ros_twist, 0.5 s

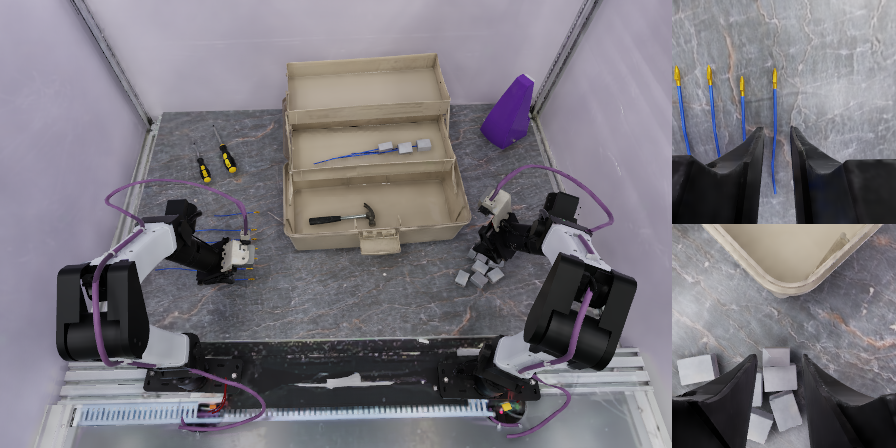R 299 -319 71, 50 59 -63, 79 -61 6, 36. L 218 252 38, 6 -58 -81, -100 -5 -4, 18. Camera -166 -18 943, 50 3 -86, 2 -100 -2

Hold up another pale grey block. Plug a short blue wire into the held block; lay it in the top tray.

right_twist: {linear: {x: -0.002, y: 0.001, z: -0.006}, angular: {x: 0.00, y: 0.01, z: 0.00}}
right_gripper: {position: 0.036}
left_twist: {linear: {x: 0.003, y: 0.000, z: -0.006}, angular: {x: 0.00, y: 0.01, z: 0.00}}
left_gripper: {position: 0.017}
